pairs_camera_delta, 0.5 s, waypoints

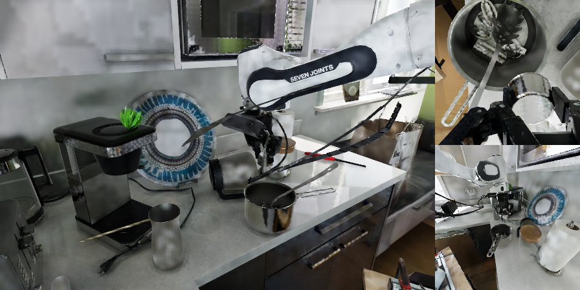R 152 41 820, 19 85 49, -62 -28 73, 49. Camera 559, -1 -93 -37

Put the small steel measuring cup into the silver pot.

position x=-7 y=+32 z=-18 rotation rx=+0.8 ry=+20.9 rz=+6.7 grip=-40
